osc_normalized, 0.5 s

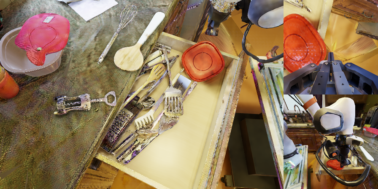R 359 -280 -26, -5 -23 -97, -10 -97 23, 0. Camera 593 288 514, 3 -45 -89, -100 -7 0

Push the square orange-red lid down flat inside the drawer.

[-0.046, -0.037, -0.180, -0.007, 0.002, 0.000, 1.00]
